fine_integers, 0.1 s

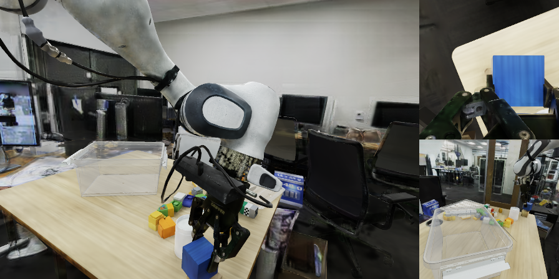R 403 -404 94, -34 10 -93, 25 97 1, 52. Camera 133 -591 412, 79 56 -24, 59 -81 6
40271,-40359,9352,-3429,-27572,-825,5232

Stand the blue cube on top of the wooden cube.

41022,-41222,8033,-3232,-27745,-604,1205
